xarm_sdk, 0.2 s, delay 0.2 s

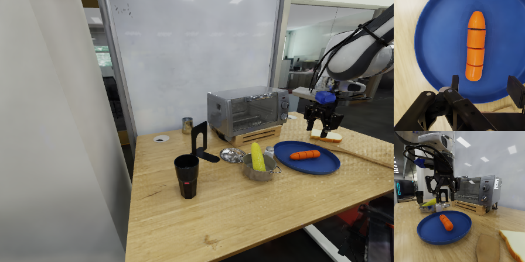R 395 -214 127, 0 0 -100, 82 -57 0, 64. Camera 305 526 413, 67 -62 -41, -69 -72 -4
arm.set_servo_cartesian([394.8, -214.0, 126.7, 179.7, -0.1, 55.0])
arm.set_gripper_position(615)

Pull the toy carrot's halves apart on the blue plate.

arm.set_servo_cartesian([397.1, -213.1, 78.0, 180.0, 0.0, 55.0])
arm.set_gripper_position(618)
